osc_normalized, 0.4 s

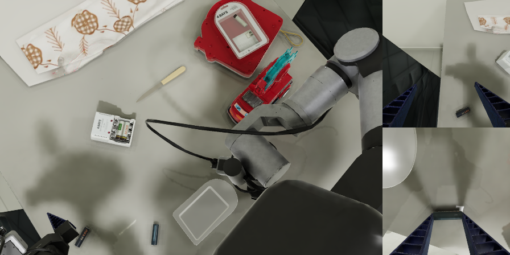R 140 -222 15, -15 -9 -99, 49 -87 1, 49. L 441 224 189, 80 -10 -59, -15 -99 -3, 103. Camera 168 32 1081, 18 -21 -96, -75 -66 0

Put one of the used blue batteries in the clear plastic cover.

[-0.002, 0.009, 0.061, -0.001, 0.000, -0.004, 0.24, 0.000, 0.000, 0.000, 0.000, 0.000, 0.000, -1.00]
